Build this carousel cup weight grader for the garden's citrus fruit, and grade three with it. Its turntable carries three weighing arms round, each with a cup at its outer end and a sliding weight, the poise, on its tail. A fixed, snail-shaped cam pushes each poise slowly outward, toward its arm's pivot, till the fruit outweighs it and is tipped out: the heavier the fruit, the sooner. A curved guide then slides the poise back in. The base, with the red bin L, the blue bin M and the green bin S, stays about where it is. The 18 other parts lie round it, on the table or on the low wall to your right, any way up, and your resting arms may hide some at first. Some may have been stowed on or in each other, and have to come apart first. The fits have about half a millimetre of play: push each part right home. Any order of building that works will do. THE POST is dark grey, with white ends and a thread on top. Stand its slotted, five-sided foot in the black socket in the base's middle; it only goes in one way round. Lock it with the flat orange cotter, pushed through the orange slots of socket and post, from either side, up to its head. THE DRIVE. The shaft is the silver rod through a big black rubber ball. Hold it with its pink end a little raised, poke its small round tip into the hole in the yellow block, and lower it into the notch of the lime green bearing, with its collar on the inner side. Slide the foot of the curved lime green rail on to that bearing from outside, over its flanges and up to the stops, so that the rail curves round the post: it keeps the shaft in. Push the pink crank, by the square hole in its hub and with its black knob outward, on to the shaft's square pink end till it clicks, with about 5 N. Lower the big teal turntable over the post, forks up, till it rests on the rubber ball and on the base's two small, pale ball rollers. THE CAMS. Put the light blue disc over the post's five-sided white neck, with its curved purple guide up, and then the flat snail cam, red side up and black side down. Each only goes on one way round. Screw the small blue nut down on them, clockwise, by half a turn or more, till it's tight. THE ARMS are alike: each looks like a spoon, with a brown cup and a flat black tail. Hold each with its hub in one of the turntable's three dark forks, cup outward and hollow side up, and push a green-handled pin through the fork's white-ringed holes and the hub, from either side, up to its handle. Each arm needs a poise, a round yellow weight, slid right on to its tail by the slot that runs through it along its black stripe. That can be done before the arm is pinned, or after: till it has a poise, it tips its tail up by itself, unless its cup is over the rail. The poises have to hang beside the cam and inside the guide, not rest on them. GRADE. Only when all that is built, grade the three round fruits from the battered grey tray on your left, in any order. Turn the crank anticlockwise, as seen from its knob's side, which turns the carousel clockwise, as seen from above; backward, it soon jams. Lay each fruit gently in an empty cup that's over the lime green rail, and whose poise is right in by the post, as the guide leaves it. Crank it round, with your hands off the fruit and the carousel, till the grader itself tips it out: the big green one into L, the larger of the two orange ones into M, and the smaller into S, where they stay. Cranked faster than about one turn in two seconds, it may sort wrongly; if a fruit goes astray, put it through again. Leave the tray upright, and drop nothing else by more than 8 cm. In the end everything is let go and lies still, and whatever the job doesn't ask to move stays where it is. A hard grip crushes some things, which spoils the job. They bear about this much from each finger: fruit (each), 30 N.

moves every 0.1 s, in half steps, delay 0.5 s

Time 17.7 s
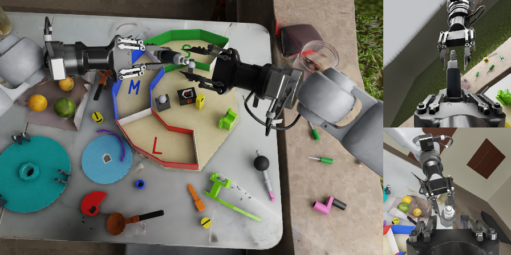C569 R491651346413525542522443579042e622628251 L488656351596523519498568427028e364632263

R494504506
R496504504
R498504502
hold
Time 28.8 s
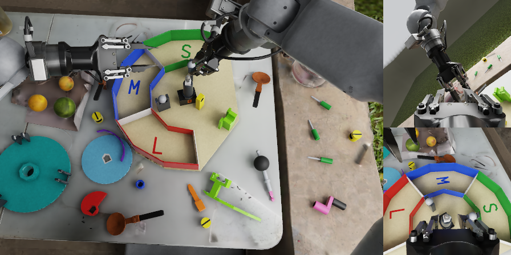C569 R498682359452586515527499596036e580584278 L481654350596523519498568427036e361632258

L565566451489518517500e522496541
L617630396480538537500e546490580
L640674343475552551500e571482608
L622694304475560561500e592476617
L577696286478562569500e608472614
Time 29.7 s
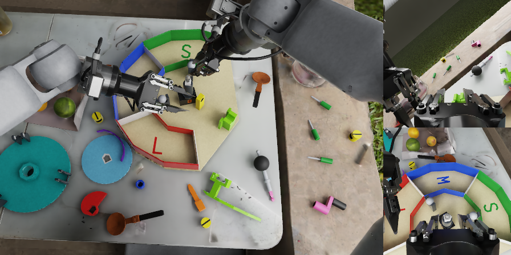C569 R498682359452586514528500596036e579583277 L502682327586550489460551424036e372629274

L486524467499510512500e523492511
L494508494
L496504498
hold
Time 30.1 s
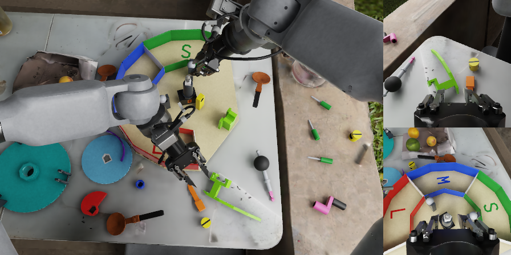C569 R498682359452586514528500596036e579583277 L507713292547577458420518443036e392624293

hold
hold
hold
hold
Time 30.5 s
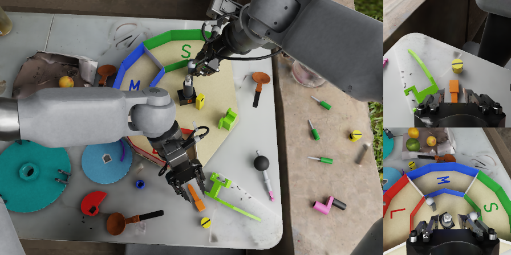C569 R498682359452586514528500596036e579583277 L503721283532582453412506452036e399622297

hold
L504508496
L506516492502500500500
L505514488
L503512486
L505512490
L505512490
L504512492
L504510492
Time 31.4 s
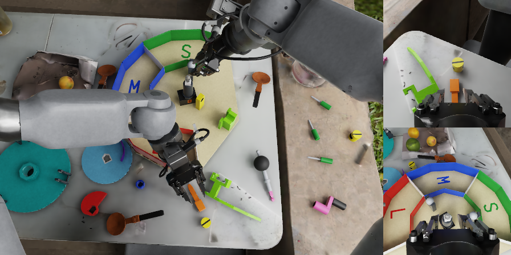C569 R498682359451586514528500596036e579583277 L504723282532583454413507452036e399623297

L504510492
L504510492
L502508492
L500504494
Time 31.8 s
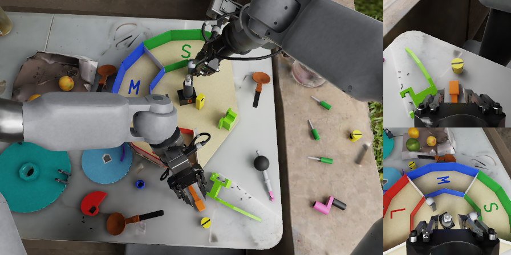C569 R498682359451586514528500596036e579583277 L504725281532583454413507452036e400624297

hold
hold
hold
L500500498500500500465
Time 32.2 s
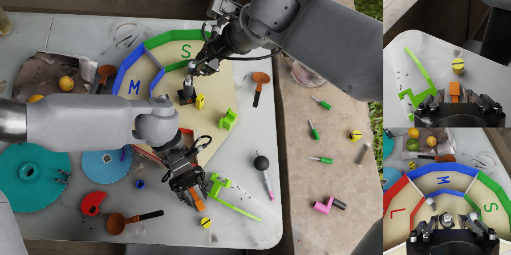C569 R498682359451586514528500596036e579583277 L505726280532583454413507452036e401625298

L500500500500500500465
L500500500500500500477
L500500500500500500481
L500500500500500500481
L500500500500500500481
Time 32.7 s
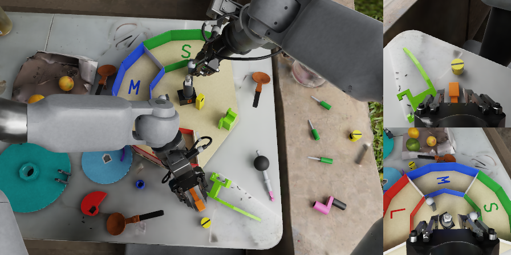C569 R498682359451586514528500596036e579583277 L505727279532583454412507452030e401625298

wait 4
L500466500
L500434500
L504414506
L504414506
L504414504
L504414504
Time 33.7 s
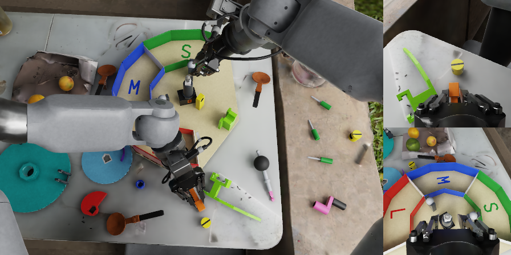C569 R498682359451586514528500596036e579583277 L505727279532583454412507452020e401625298

L502448504
L502480504
hold
hold
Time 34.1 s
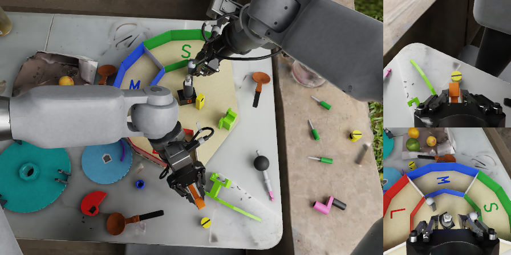C569 R498682359451586514528500596036e579583277 L505710279531583453412506452020e398617295

hold
hold
hold
hold
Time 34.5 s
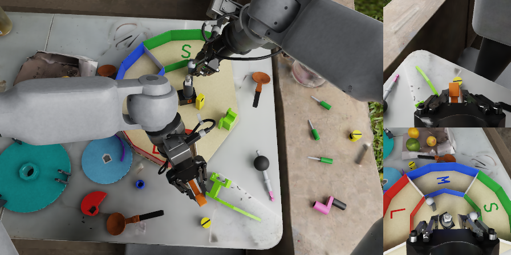C569 R498682359451586514528500596036e579583277 L505702279531583454412507452020e397613293

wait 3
L507492516502500494490e494502498
L519468559511500481490e479508489
L530438616522498463490e459514478
L524408657532496452490e446520467
L501388678539496450490e438524461
L475378677540496452490e440524459
L454384658540496460490e448522459
L446408621531496472490e460518466
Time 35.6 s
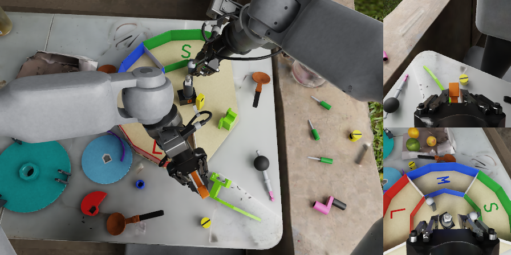C569 R498682359451586514528500596036e579583277 L508697287539582458413518454020e394614291

L460442572519496483490e477512479
L483480529508498494490e490506492
L498498506
hold
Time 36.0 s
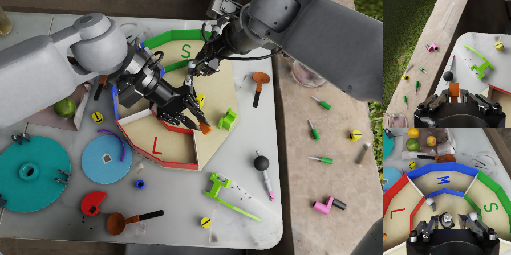C569 R498682359451586514528500596036e579583277 L506674320566572480426558465020e382618284

hold
hold
hold
hold
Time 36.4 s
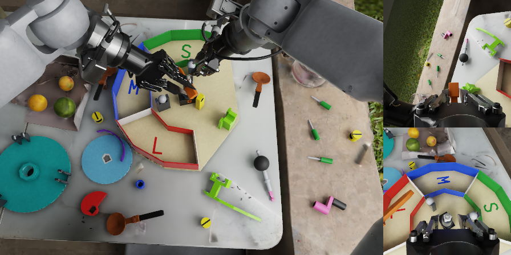C569 R498682359451586514528500596036e579583277 L500664333574567489434569471020e377620280

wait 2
R502496498498504504500e510502495
R511482489495512514500e541510480
R523462477491524528500e582520458
R530446461486530537500e609534437
R531434449484532543500e618548420
R529428439482532545500e617558408
R525428435482528543500e603566405
R519434437486520539500e585566410
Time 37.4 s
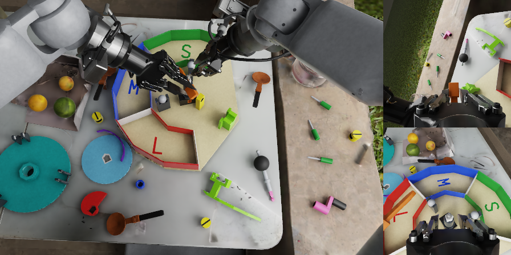C569 R500680357446583515534505594036e585585274 L500664333574567489433569472020e377620280

R515446449490514530500e560556427
R510468466493508518500e534536454
R501486484498502508500e513514483
R500496496
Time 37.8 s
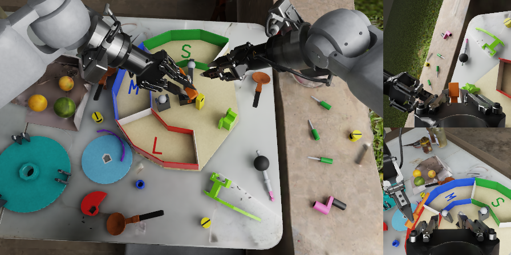C569 R507666348427565522550529581036e608594258 L500664333574567489433569472020e377620280

hold
hold
hold
hold
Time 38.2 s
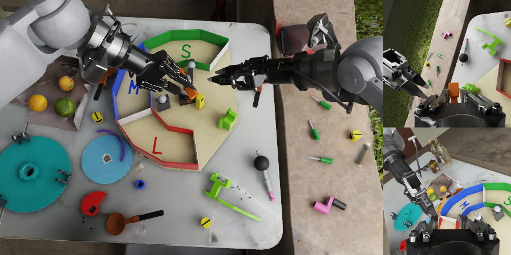C569 R509657339419553525551544574036e619604245 L500664333574567489433569472020e377620280

R494500500500502502500e502508500
R478500497495508510500e510526499
R463502488491514520500e518550497
R461504480487518523500e523568489
R467508474481522523500e525576479
R480512469477526521500e523574471
R492518464475526517500e520566461
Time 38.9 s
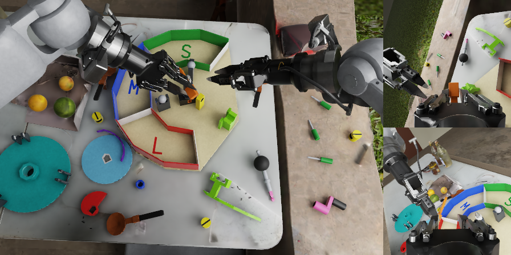C569 R508656339418551526551545573036e620606244 L500664333574567489433569472020e377620280

R502524462475522511500e516552459
R506524466480516505500e512536465
R505516476488510501500e507520476
R501506488e503508488
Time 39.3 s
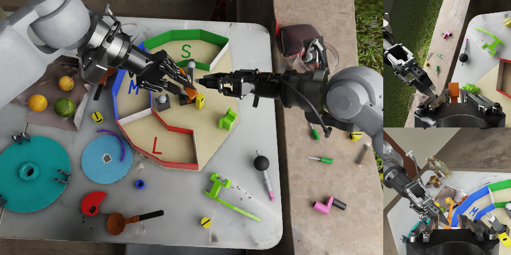C569 R503657337416541535554561558036e624619241 L500664333574567489433569472020e377620280

R500502496
hold
hold
hold
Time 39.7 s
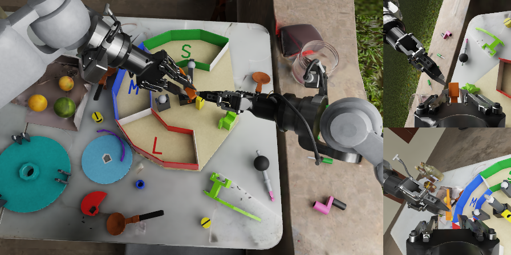C569 R503661330419541541557573539036e627629234 L500664333574567489433569472020e377620280

hold
R496502502500500504489
R492506504500500506489
R494510506498498506492
R494508506
R498508508500500504500
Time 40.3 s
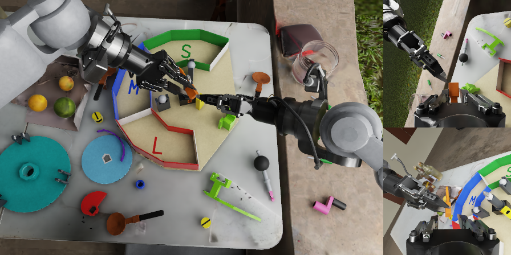C569 R504662329419542541557573537036e628630233 L500664333574567489433569472020e377620280

R494506504
R494508504
R492506506
R492506506
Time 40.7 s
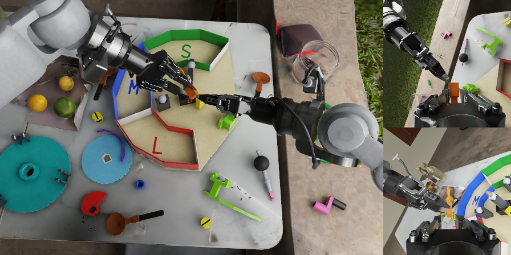C569 R502662330417539541554576538025e628630234 L500664333574567489433569472020e377620280

R494506506
R494506506
R494508506
R492508506
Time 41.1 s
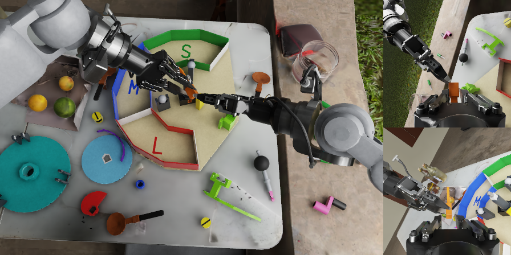C569 R501663331416537541552576538025e627630235 L500664333574567489433569472020e377620280

R494506506
R498504504e498488506
R502502502e498488502
hold
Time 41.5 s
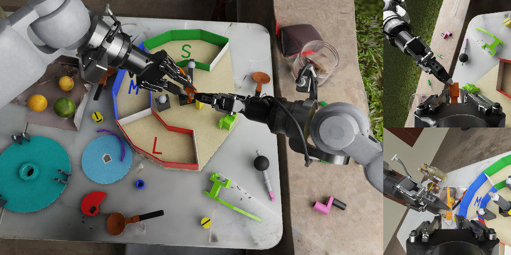C569 R499664331416537541552576538025e627630237 L500664333574567489433569472020e377620280

hold
hold
R500500502500500500476
R500500502500500500476
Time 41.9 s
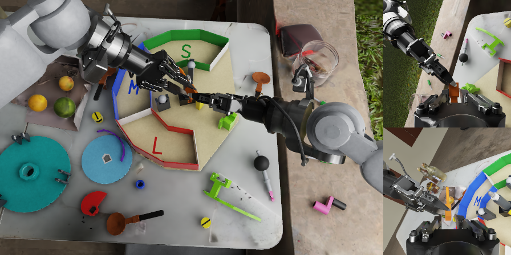C569 R498665332417537541553576538025e626629239 L500664333574567489433569472020e377620280

R500500500500500500486
R500500500500500500490
R500500500500500500490
R500500500500500500490
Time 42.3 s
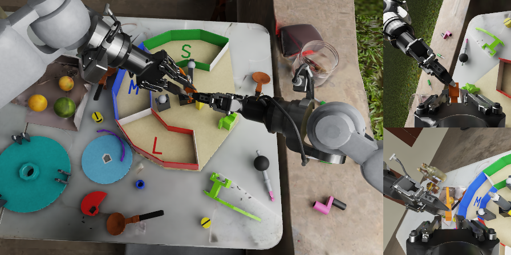C569 R498664332417537541553576538020e626628239 L500664333574567489433569472020e377620280

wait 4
L500500500500500500514
L500500500500500500508
L500500500500500500506
hold
hold
hold
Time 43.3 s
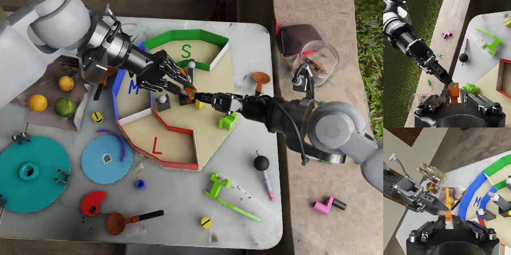C569 R498664332417537541553576538012e626628239 L500664333574567489433569472020e377620280

L476478503
L454458506
L465462512
L490484509
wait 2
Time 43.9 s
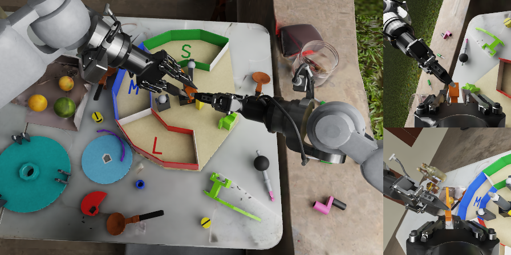C569 R498665332417537541553576538012e626628239 L499664332573567489433569472028e377620280

R494512502498502496490e497496510
R482546509497504484490e488488537
R467590510496504470490e474476571
R466620506496506458490e459466594
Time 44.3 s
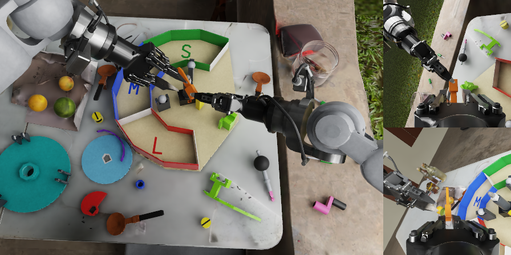C569 R498665332417537541553576538012e626628239 L494659334574567489433569472028e376618277

R480636503497508446490e445456603
R498636498499508442490e433450605
R518620497503510442490e425448596
R536598498505510446490e426450580
R538566496506506456490e437460559
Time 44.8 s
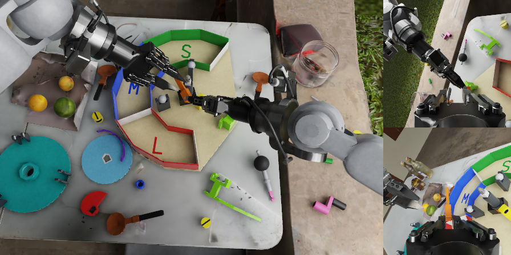C569 R495678335426551543566568533012e622625249 L494659334574567489433569472028e376618277

R528538497503504474490e460476532
R510514497501502490490e485490513
R504502500
hold
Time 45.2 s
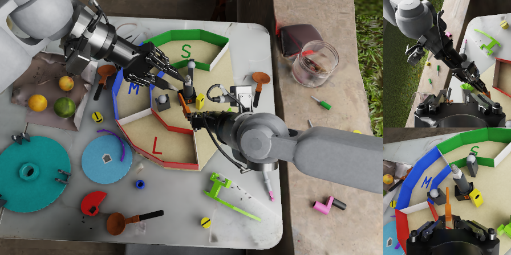C569 R496704336456576549590535527012e609615269 L494659334574567489433569472028e376618277

hold
hold
R500518502502502492490e477498521
R504548506507504476490e433496559
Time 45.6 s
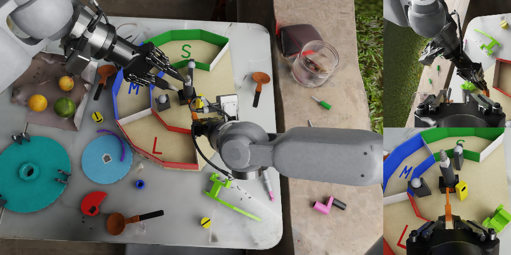C569 R501711336470581551595519525012e602610276 L494659334574567489433569472028e376618277

R502556502507504472490e421498564
R500532498503502486490e456502534
R502508500
R504502502
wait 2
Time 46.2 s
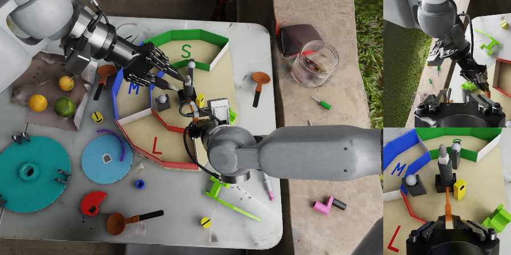C569 R501716337480581555597508523012e595609282 L494659334574567489433569472028e376618277

R502504506506500496490
R501508510512498493490
R500510500506498494490
R500506494
R498504502504500500490
R496506506508500502490
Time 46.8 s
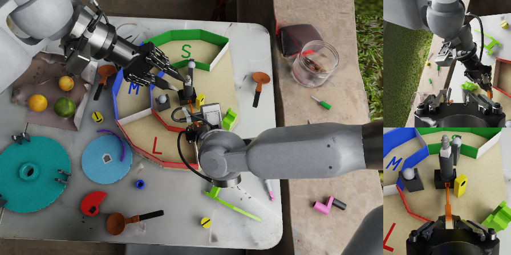C569 R501719337484581556597504522012e590610286 L494659334574567489433569472028e376618277

R496508508510498503490
R500510506510500503490
R500512504510500503490
R500512504510500501490
